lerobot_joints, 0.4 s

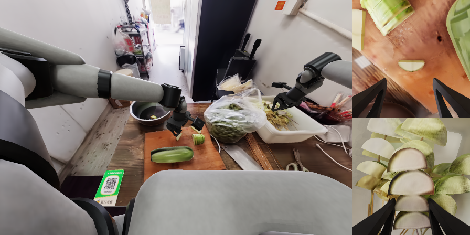R joints -56 64 -41 -75 32 69 -48, 506 -478 123, 16 4 -99, 23 -97 0, 44. L joints -81 43 -89 -120 2 39 -61, 392 51 83, 0 -1 -100, -88 48 0, 68. Torso joints 499. Base. Camera 63 61 500, 70 1 -71, 1 -100 0
{"right_j1.pos": -55.5, "right_j2.pos": 63.6, "right_j3.pos": -41.4, "right_j4.pos": -75.5, "right_j5.pos": 32.2, "right_j6.pos": 68.9, "right_j7.pos": -47.6, "right_grip.pos": 49, "left_j1.pos": -80.9, "left_j2.pos": 42.7, "left_j3.pos": -88.8, "left_j4.pos": -120.2, "left_j5.pos": 2.3, "left_j6.pos": 39.1, "left_j7.pos": -60.5, "left_grip.pos": 75, "t1.pos": 499.1, "forward.pos": 0.0, "left.pos": 0.0, "turn_left.pos": 0.0}

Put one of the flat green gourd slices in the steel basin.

{"right_j1.pos": -55.5, "right_j2.pos": 63.6, "right_j3.pos": -41.4, "right_j4.pos": -75.5, "right_j5.pos": 32.2, "right_j6.pos": 68.9, "right_j7.pos": -47.4, "right_grip.pos": 44, "left_j1.pos": -80.8, "left_j2.pos": 42.4, "left_j3.pos": -89.1, "left_j4.pos": -120.4, "left_j5.pos": 2.2, "left_j6.pos": 39.4, "left_j7.pos": -60.4, "left_grip.pos": 76, "t1.pos": 499.1, "forward.pos": 0.0, "left.pos": 0.0, "turn_left.pos": 0.0}
